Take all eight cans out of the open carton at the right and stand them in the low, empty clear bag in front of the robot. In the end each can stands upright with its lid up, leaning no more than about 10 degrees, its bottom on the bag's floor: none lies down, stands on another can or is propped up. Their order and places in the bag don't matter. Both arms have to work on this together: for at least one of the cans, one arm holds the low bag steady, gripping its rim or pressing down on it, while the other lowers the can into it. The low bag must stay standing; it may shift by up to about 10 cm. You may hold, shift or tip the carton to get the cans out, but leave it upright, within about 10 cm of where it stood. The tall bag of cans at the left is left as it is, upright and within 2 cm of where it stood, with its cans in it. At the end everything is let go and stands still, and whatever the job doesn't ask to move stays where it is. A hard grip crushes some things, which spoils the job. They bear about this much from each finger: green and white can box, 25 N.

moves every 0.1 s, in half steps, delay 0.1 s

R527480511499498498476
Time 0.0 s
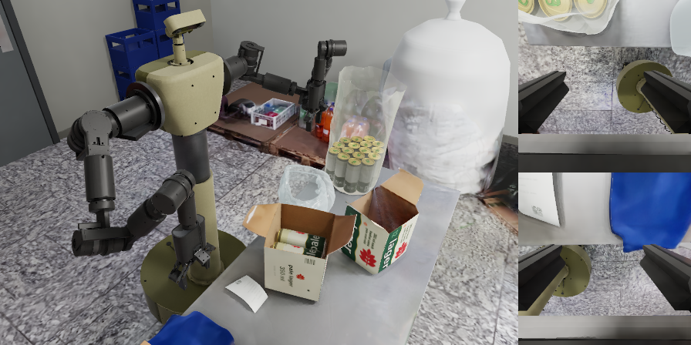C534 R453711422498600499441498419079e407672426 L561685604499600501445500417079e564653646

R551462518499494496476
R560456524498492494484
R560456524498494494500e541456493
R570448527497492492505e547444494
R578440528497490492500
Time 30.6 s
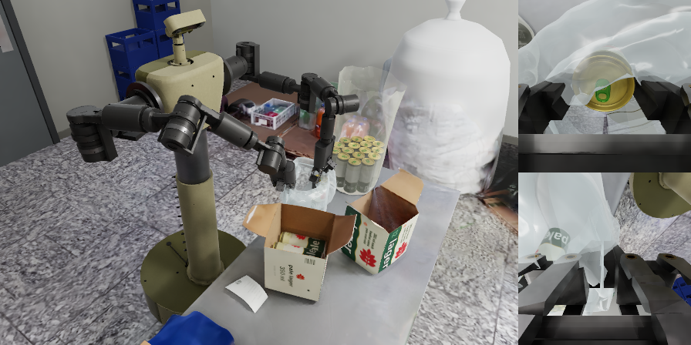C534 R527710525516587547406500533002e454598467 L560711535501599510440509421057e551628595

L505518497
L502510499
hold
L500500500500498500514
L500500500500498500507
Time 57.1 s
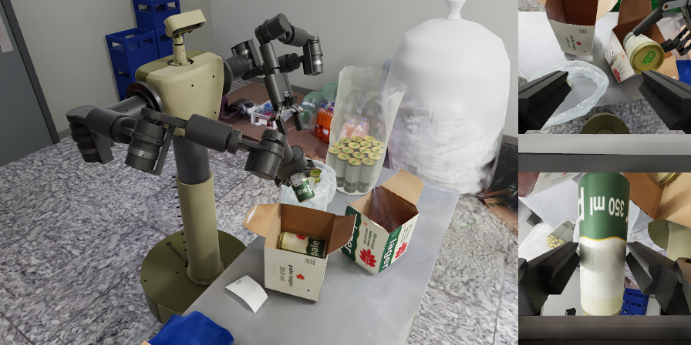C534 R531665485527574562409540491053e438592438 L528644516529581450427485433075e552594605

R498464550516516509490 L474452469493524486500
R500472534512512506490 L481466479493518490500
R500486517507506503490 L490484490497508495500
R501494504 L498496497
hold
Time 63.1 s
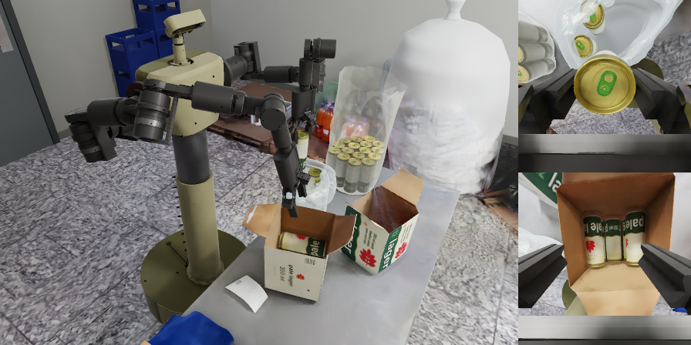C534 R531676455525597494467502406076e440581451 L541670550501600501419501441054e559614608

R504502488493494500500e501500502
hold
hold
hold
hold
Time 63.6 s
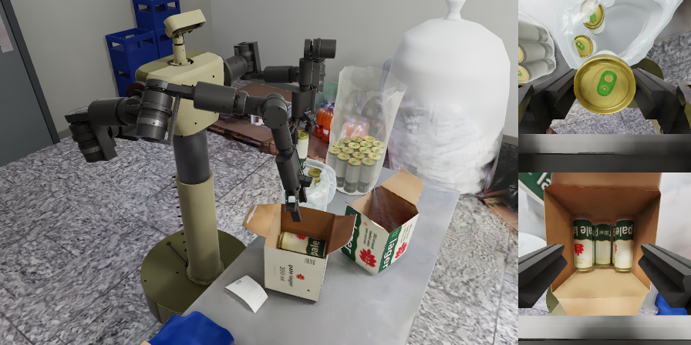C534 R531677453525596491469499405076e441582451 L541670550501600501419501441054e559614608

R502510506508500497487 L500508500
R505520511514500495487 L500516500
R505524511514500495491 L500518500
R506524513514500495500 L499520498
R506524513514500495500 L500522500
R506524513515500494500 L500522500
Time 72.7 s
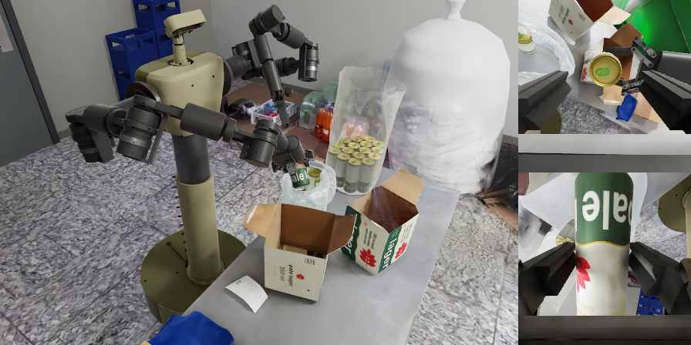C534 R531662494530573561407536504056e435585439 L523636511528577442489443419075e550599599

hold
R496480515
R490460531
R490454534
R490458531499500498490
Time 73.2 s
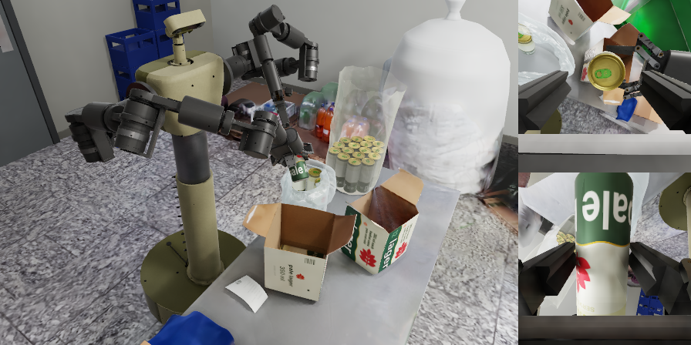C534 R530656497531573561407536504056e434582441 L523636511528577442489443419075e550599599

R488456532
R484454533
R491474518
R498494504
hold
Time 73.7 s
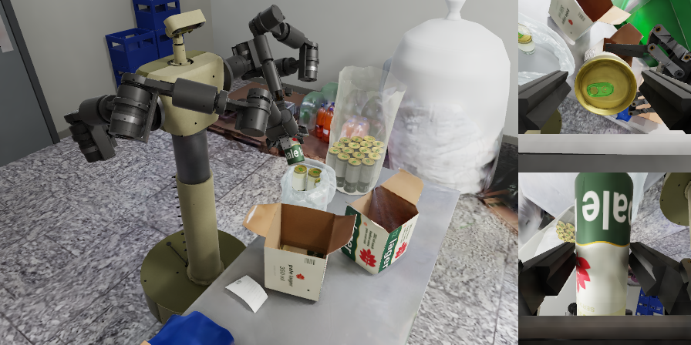C534 R527647504531573561407537503056e431575444 L523636511528577442489443419075e550599599

hold
hold
L500500500500500500465
L500500500500500500465
L500500500500500500474
L500502500500500500487
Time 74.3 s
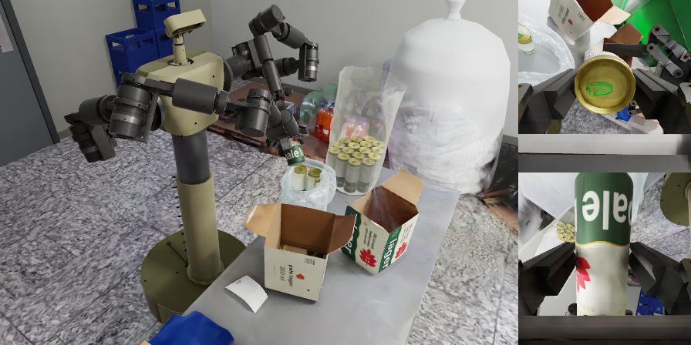C534 R527647504531573561407537503056e431575444 L523636511528576442489443419055e550599599

L500500500500500500487
L500500500500500500487
R500500500500500500522
R500500500500500500522
R501500502500500500519
R500500500500500500507
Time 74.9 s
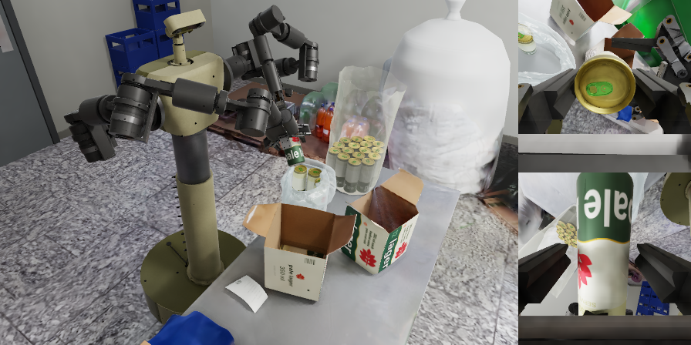C534 R527647505531573561407537503076e431575444 L524637512528577443489443418055e550599599

hold
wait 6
L516524513511496505490e504508502
L551580549536488517490e516528509
L575632594559480532490e527550518
L566646622568478545490e532560522
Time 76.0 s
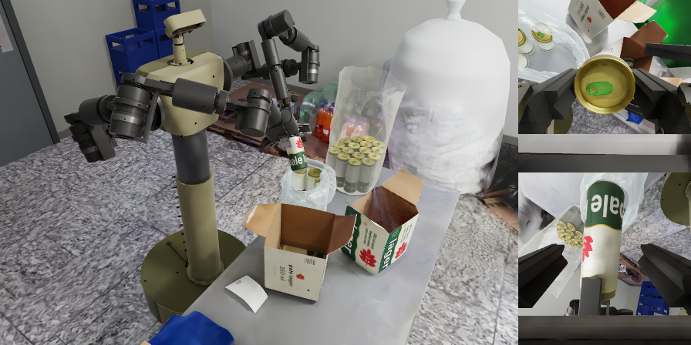C534 R527647505531573561407537503076e431575444 L533652522522591465502464407055e552604600

L536622619558482548490e528558522
L513572579536488534490e519538516
L503524529514496512490e506514505
L499502506
hold
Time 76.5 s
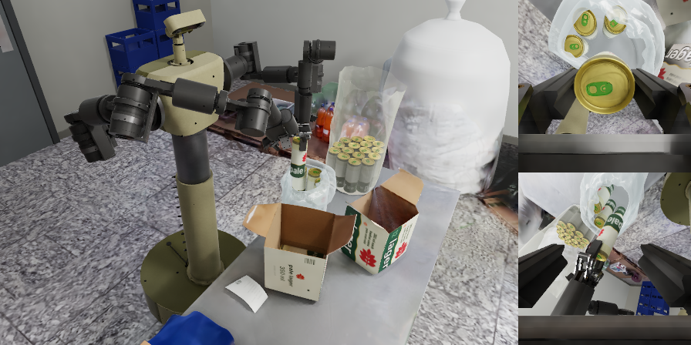C534 R527647505531573561407537503076e431575444 L538670539500600495516495401055e557613604

hold
hold
R501508494496496498500e504502502
R501528480483486493500e507504507
R500550461468476486500e511504509
R501568441456466482500e514506512
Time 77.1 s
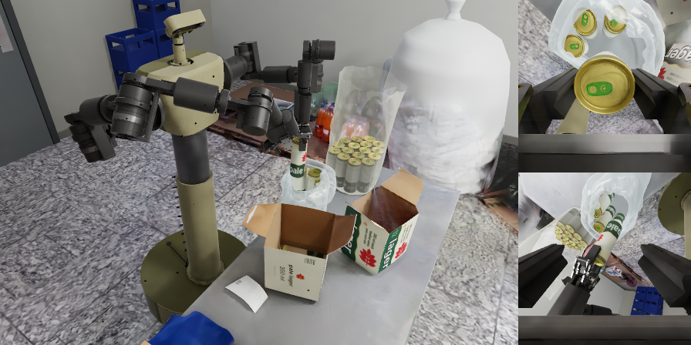C534 R528651501530578555410542489076e432575445 L538670539500600495516495401055e557613604

R502578423447458480500e520510515
R505580409443450481500e521512517
R507574395438446485500e523512518
R507562391438444487500e521512520
R508548392441444492500e520512518
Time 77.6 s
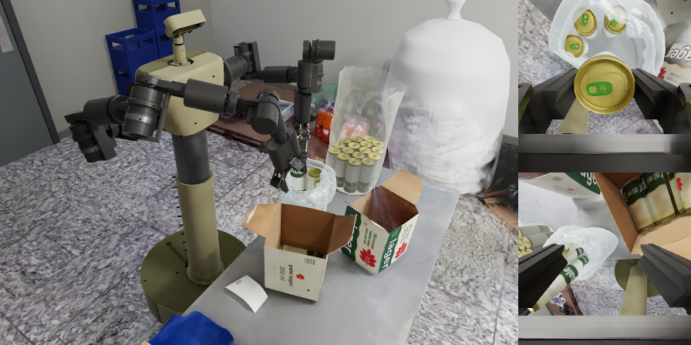C534 R529671474526595519439532427076e437578449 L538670539500600495516495401054e557613604

R509536397447450498500e520512518
R509524411456458499500e516510516
R509512435467470501500e511506512
R504506461480482502500e507504507
R501504487493494500500e501500502
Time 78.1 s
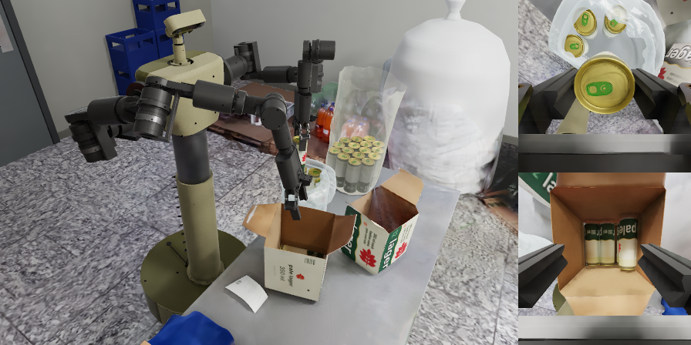C534 R531677454525597493468501405076e441580453 L538670539500600495516495401055e557613604

hold
hold
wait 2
R501510497498500501500
R501524497496500501500
R501528497494500502500
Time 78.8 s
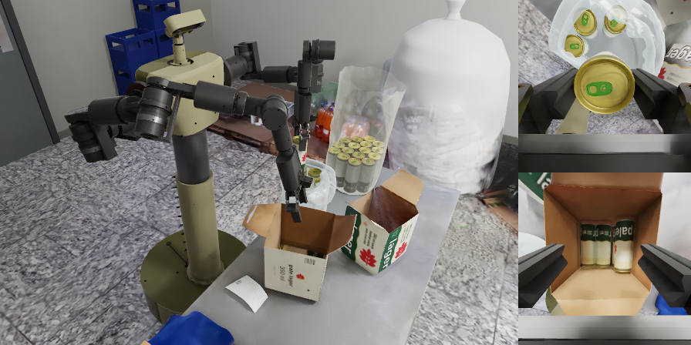C534 R532679452525596490469498405076e442581454 L538670539500600495516495401054e557613604

R501528497494500502500
R502528499494500502500
R502524496
R501526497494500502500
R501528494494500502500
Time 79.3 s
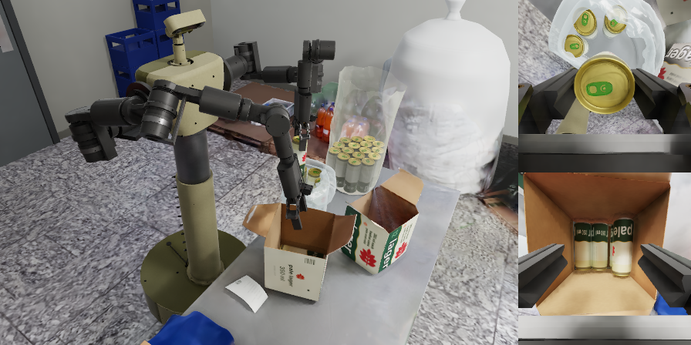C534 R532686452523596485470492405076e444584456 L538670539500600495516495401054e557613604

R502528499494498502500
R502528496494500502500
R502528496494500502500
R501528497
R501528497496500501500
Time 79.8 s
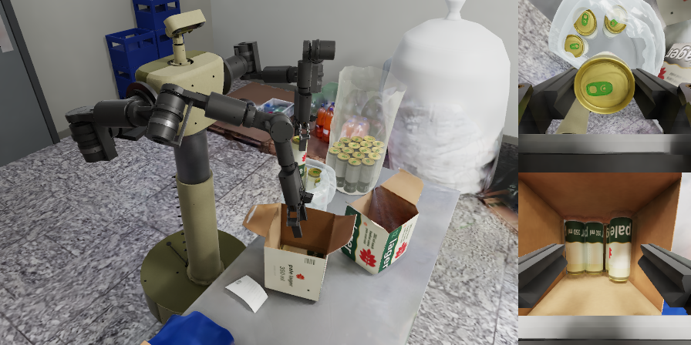C534 R532693451522596480470487405076e447587458 L538670539500600495516495401054e557613604

R501518497
R502518499496500501500
R502524496494500502500
R501528497494500502500
R502528496494500502500
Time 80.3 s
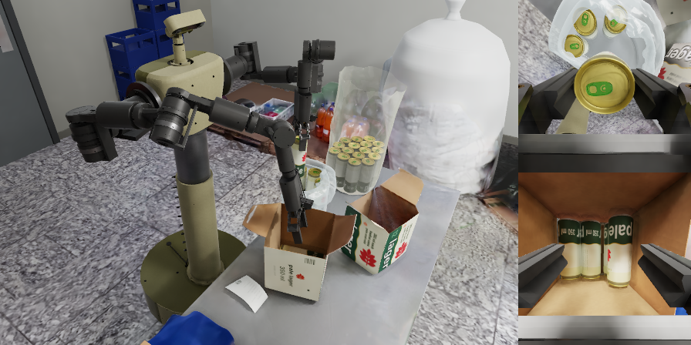C534 R533700450521595475470482406076e450591461 L538670539500600495516495401054e557613604

R502528496494498502500
R501528497494500502500
R501526497
R502524499496500501500
R501522497494500502500
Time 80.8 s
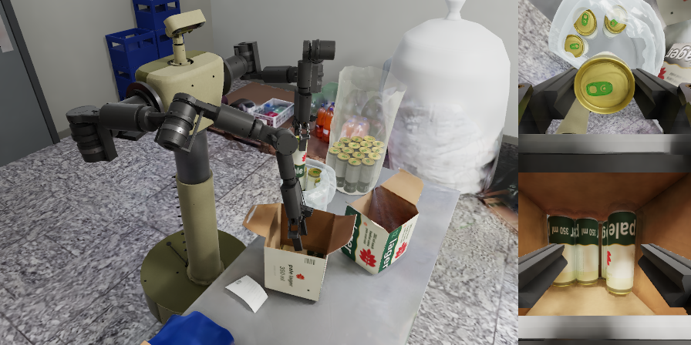C534 R533707449520593471470477407076e453596464 L538670539500600495516495401054e557613604

R502516499
R501514497e504516492
R499516498
R500516500
R501514497
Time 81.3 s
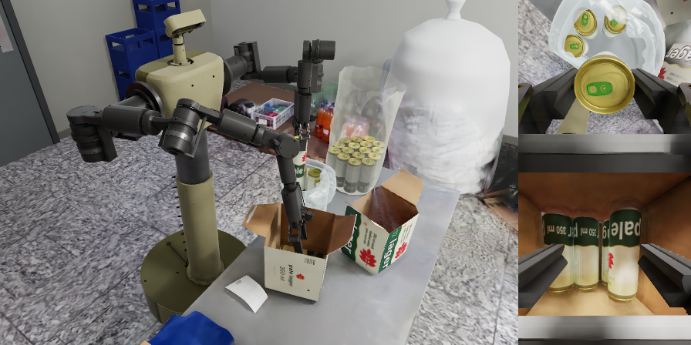C534 R534711449520593469471476408076e454600464 L538670539500600495516495401054e557613604

R499514498498500501500
R499512498
R499510496
R499510498
R499508498
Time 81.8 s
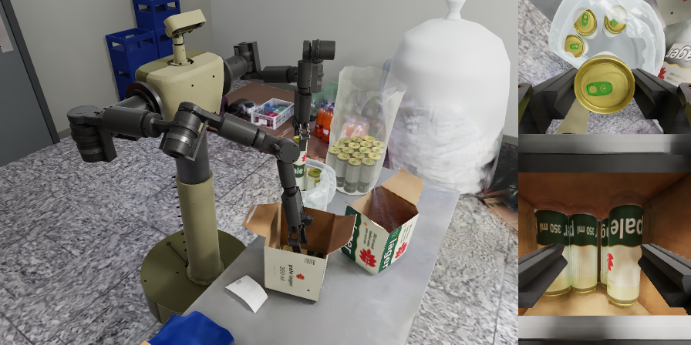C534 R533714448519593469471475408076e455602464 L538670539500600495516495401054e557613604

R499508498
R500508500
R500506500
R501506497
R501506497
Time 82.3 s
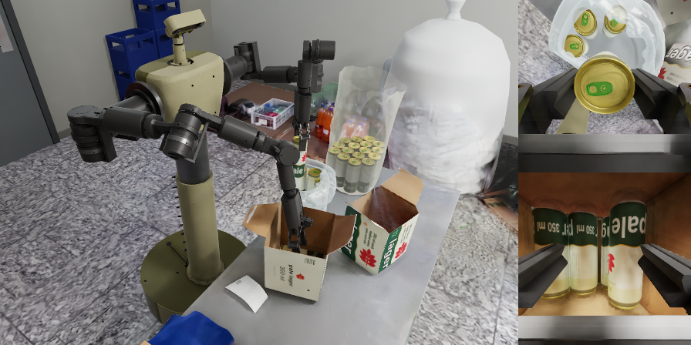C534 R533716447519593469470475408076e455603464 L538670539500600495516495401054e557613604

R500504500
R500504500
R499506498497500499500
R499506498e500510490
R500504500e501510487
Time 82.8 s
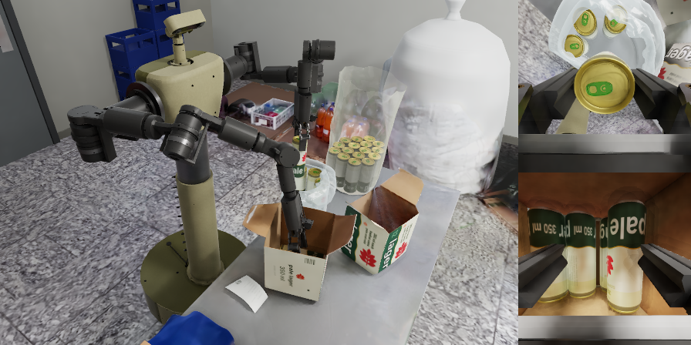C534 R534717447520592467470473408076e455604464 L538670539500600495516495401054e557613604

R501506502
R499506498
R498504501
R500504500
hold
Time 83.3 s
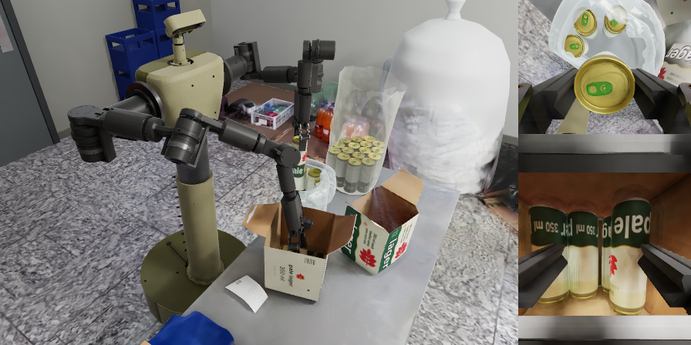C534 R534718448519593468471474408076e455605463 L538670539500600495516495401054e557613604

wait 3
R501500497
R499500496
R498502497
R499502496
R499502496
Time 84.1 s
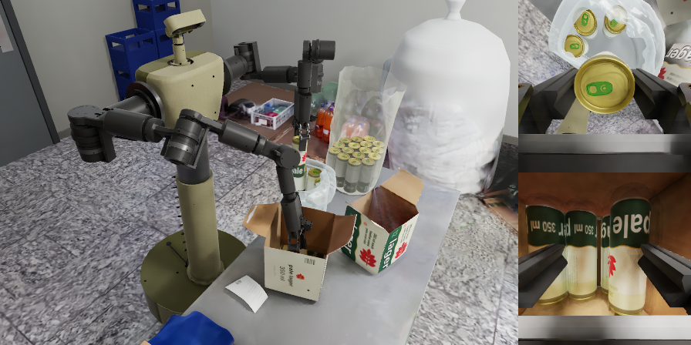C534 R533719447519593467470474408076e455606463 L538670539500600495516495401054e557613604

R498500494
R498500494
R499500496
R499502496
R499502496
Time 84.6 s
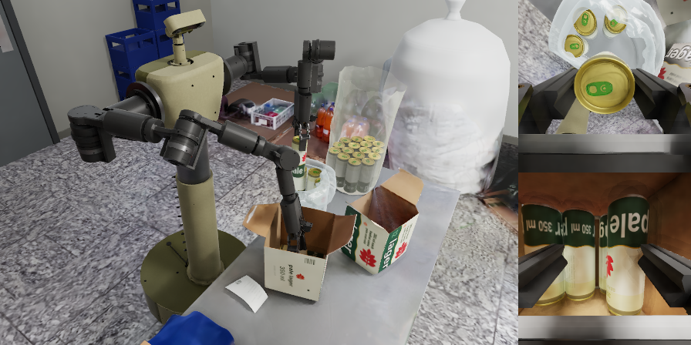C534 R533719446520593467470474408076e455606462 L538670539500600495516495401054e557613604

R499500496
R499502498
R499504498
R502504499
hold
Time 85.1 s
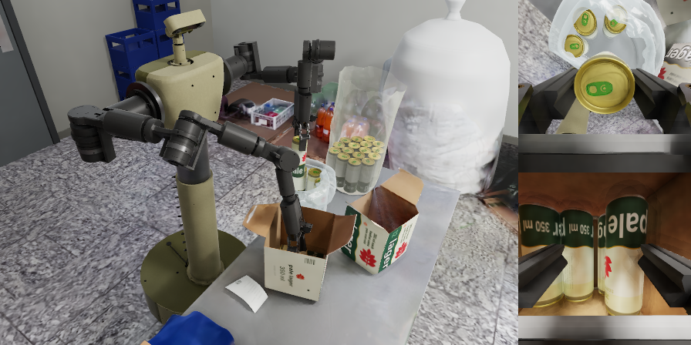C534 R533720445519593468470474408076e455606461 L538670539500600495516495401054e557613604

R500502500e499508491
R499504498e499508488
R499506498
hold
R500502500
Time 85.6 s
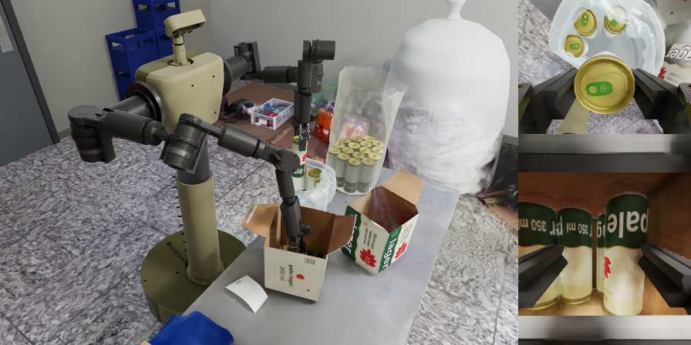C534 R533721444519592467471473408076e455608460 L538670539500600495516495401054e557613604

R500504500
R500504500
hold
R500502500
R500504500
R500506500
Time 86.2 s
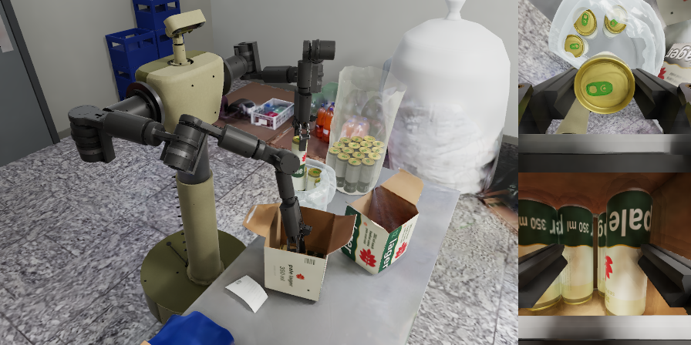C534 R533722445519593467471474408076e455608460 L538670539500600495516495401054e557613604

R500500500
R500500500
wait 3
R501504502
R504502509504500499500
R506500515508500497500
R506500520508500497500
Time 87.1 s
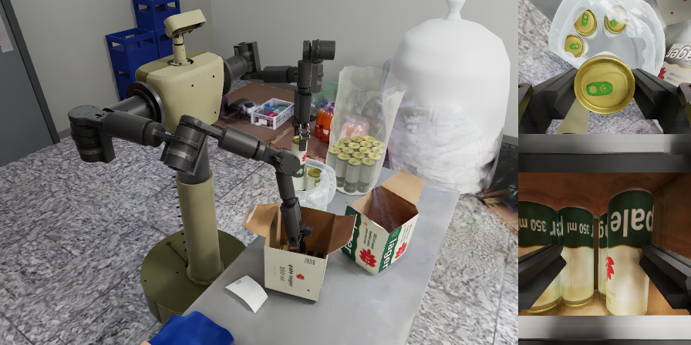C534 R534722446520593469471476408078e455609460 L538670539500600495516495401054e557613604

R505500518508500497500
R505500518509500499500
R505500518509500499500
R505502518508500497500
R505502518508500497500
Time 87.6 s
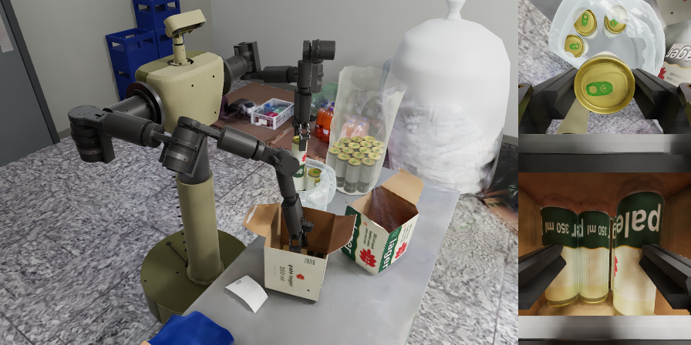C534 R535721451523594476471483406078e454608458 L538670539500600495516495401054e557613604

R501472504
R495444489
R496434483
R499434484
R499464491
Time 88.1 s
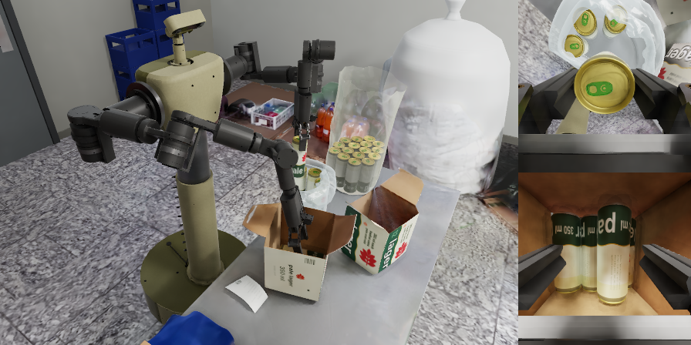C534 R534710450523595479470486406078e452602455 L538670539500600495516495401054e557613604

R499492496
hold
hold
R498508497500500500486 L501508509
R497514492502500499486 L504514517
R498514490502500499490 L502520510
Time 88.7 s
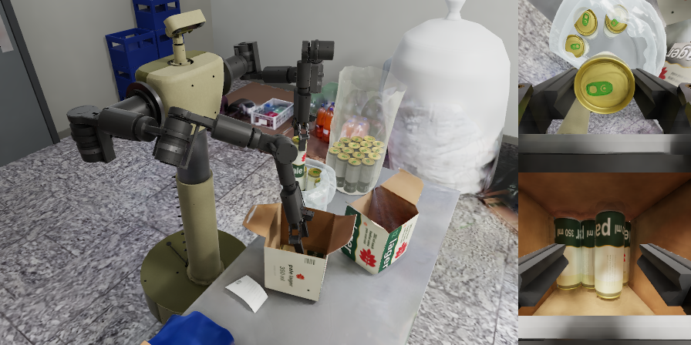C534 R534710449524595480470487405062e451600453 L538671541500600495515495401054e557614604

R498514490 L499526503
R497516492 L500528500503500501490
R496516491503500501500 L499528498
R496514491 L499528498
R498514490 L500528500
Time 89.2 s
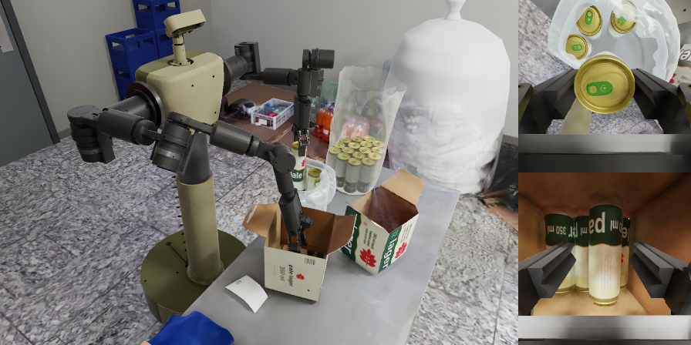C534 R533714446523595480470488405061e450602451 L538678542500600496515496401054e558618605

R500514493 L500524500
R499516496 L499524498502500499490
R499518498 L497526499
R499518498 L497528499
R499518498 L497528499
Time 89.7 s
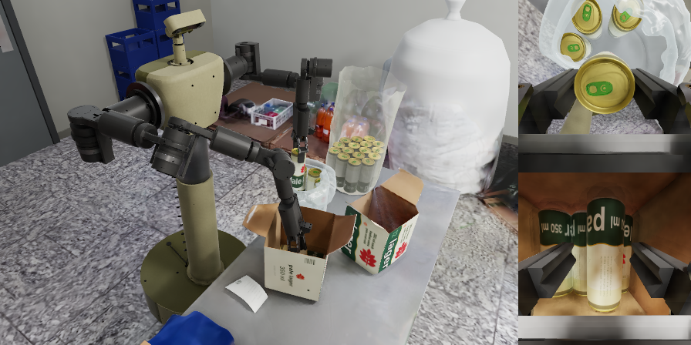C534 R533718446523595481470489405061e450605450 L538685542501600497515497401054e558622605

R499518498 L498528501503500501490
R499520498 L498528501
R499520498 L497526499
R499514498 L499518498
R502510499 L497520499
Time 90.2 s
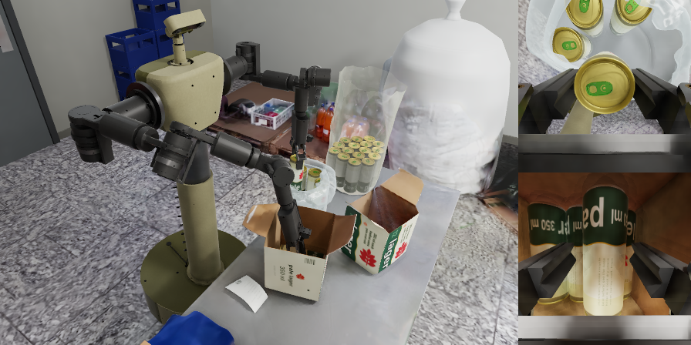C534 R533723445523595481470489405061e451608450 L537692542500600499515499401054e558627605

R500510500 L497526499502500499490
R500512500 L498528501
R500512500 L498528501
R500512500 L497528499
R500512500 L497528499503500501490
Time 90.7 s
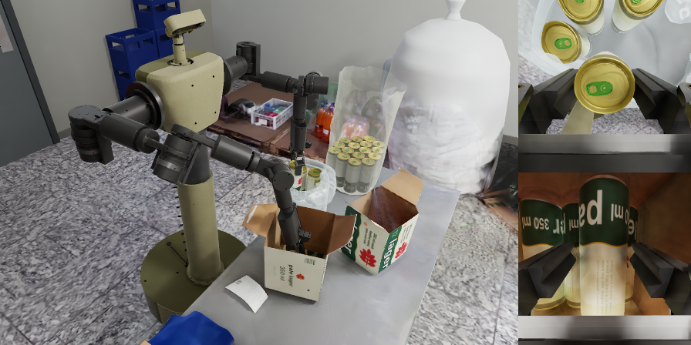C534 R533726445523595481470489405061e451610450 L537699542501600499515499401054e558630605

R500512500 L497526499
R500506500 L498524501
L498526501
L497526499502500499490
R500500500502500499479 L498526504
